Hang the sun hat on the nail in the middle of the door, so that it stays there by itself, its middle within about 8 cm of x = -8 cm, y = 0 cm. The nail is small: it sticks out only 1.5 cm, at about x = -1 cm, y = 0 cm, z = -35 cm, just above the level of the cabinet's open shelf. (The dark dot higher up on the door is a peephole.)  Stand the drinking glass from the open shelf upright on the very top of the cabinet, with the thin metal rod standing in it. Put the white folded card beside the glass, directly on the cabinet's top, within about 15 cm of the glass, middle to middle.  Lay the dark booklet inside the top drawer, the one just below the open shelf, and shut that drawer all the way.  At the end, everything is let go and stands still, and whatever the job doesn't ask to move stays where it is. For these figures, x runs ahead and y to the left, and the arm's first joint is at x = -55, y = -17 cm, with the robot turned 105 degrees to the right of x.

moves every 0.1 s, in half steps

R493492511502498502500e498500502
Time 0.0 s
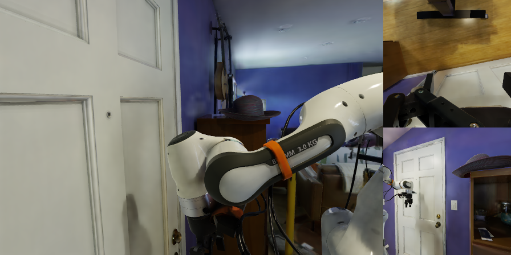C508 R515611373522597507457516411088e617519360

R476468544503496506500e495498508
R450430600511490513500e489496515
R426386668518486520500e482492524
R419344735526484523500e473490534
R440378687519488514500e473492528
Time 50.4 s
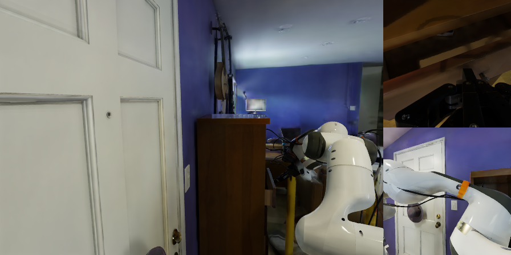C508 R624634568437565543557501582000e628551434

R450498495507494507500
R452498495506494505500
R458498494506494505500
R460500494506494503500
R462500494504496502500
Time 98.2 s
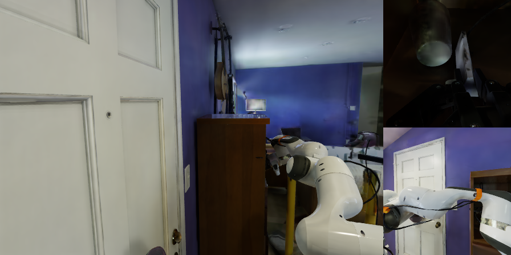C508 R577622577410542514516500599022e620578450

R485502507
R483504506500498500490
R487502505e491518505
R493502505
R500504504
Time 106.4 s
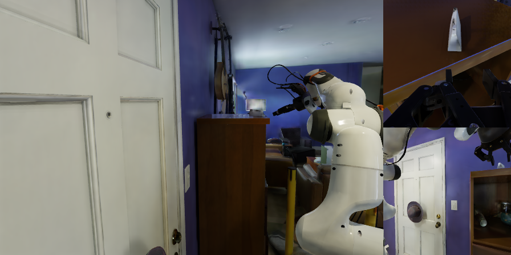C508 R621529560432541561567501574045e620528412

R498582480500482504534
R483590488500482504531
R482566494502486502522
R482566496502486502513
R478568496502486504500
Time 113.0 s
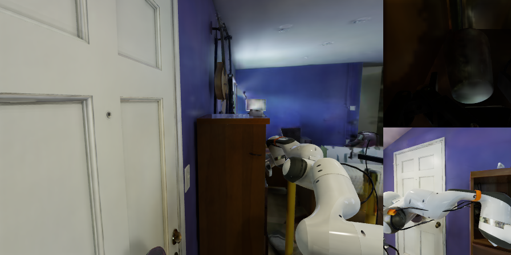C508 R562619567405532496499511599078e617580452

R489508511
R493506509
R497506510
R497506510
R497506510500506500488
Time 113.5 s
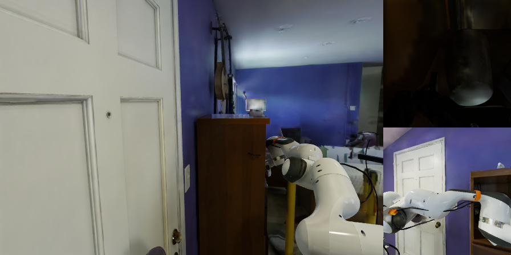C508 R561619567405532497500510599077e616580452

R495504506500504500488
R496502502500502500483
R498498500500500500492
R498496498500500500485
R498496498502500500491
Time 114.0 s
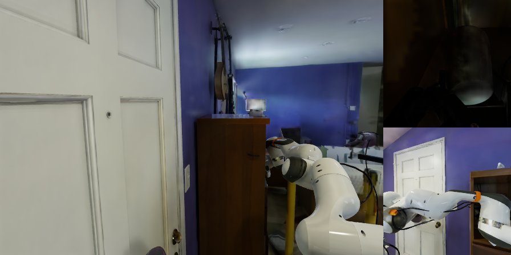C508 R561620568405532498501511599059e616580452

R498496498502500500491
R500496498502500500491
R500496498
R502496498
R502496498
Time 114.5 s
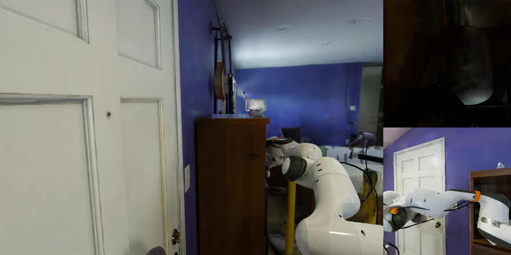C508 R560620568406533498502511599059e616579451

R504496500
R504496500
R502496500
hold
hold
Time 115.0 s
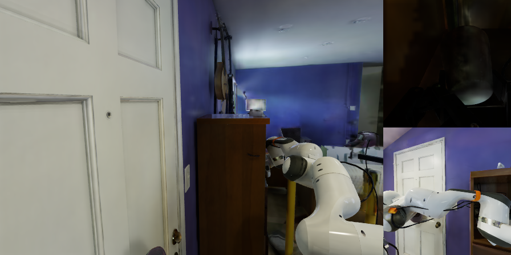C508 R561620568405532498502510600059e616579451

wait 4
R504496500500500504490
R512490499
R530492499499502506490
R544494498
R557496495500504504490
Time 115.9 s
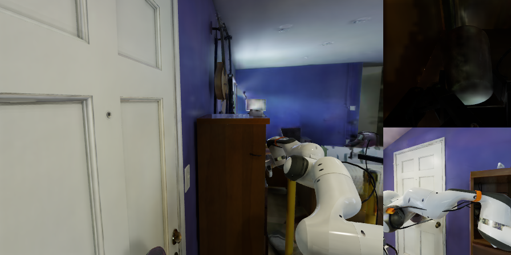C508 R564619569405531501504510599059e618578451

R559496492
R559496490500504504490
R557494487498506502490
R557494487498510502490
R557494487498514502490
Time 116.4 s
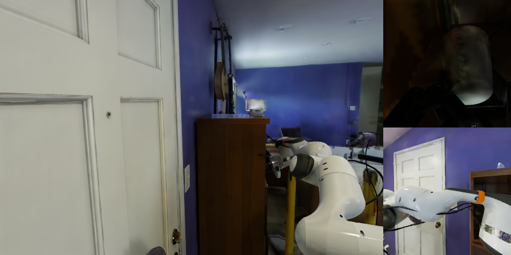C508 R575619569405530505509510599059e623577449

R555496489500518500490
R551498489500522500490
R545498488498524498490
R539498488498524498490
R535498487498524498490
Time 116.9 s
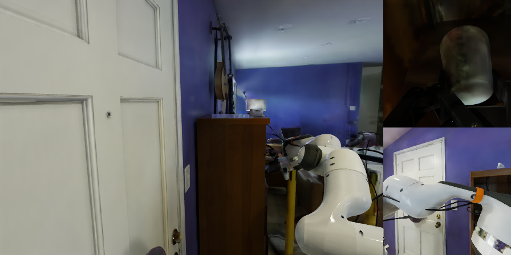C508 R588619569406529520524510597059e628565443

R531496487500524498490
R527496487500526498490
R523496486500526498490
R519494488500526500490
R515492487500526500490
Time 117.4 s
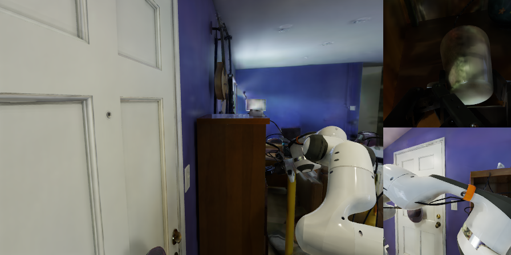C508 R595619568412529536541510591059e629554436

R511492489500528500490
R509490491500528498490
R505488490500526498490
R503488490500524498490
R497486494500516500490
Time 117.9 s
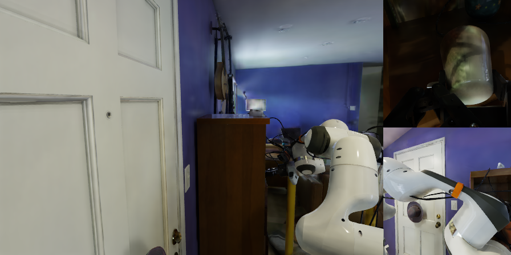C508 R601620567420531552557511581059e627545430

R496488496502514500490
R496488500502516500490
R492492503500510498490
R486496503498504496490
R483496504
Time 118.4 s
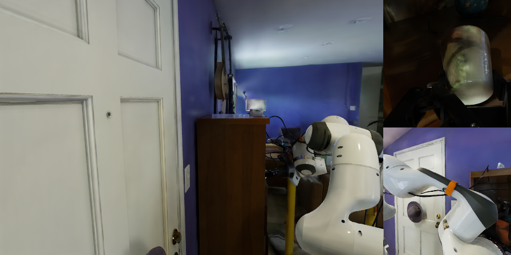C508 R603620565425532558564511576059e626541427

R481496508
R479496510
R479496510
R479496510
R479496510
R481496510
R487496509
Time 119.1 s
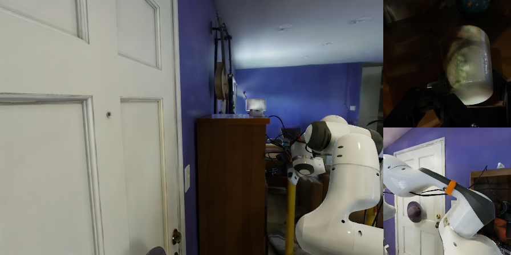C508 R601620565426533558564510576059e625541426

R493496507
R501498508
R503498508
R505498509
R505498509
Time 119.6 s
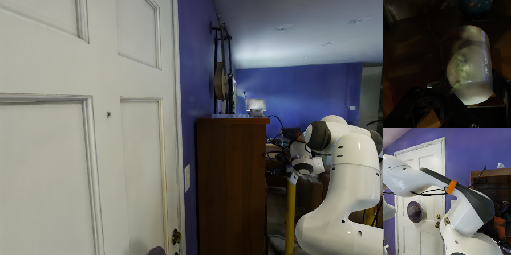C508 R600620565425533558563510577059e625541427

R503498508
R502498504
hold
hold
hold
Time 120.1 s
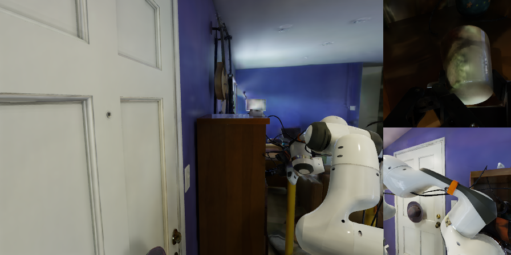C508 R601620566425533558564510576059e626542427

hold
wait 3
R500498498500500500514
R500498498500500500507
R500498496500500500521
R500500496500500500512
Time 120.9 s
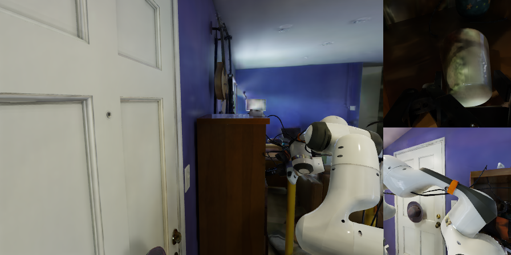C508 R601619567425533558564510576073e626542427

R501502494500500500512
R501502494
R496504496490496495508
R494506497481494490508
R492504501473492485507
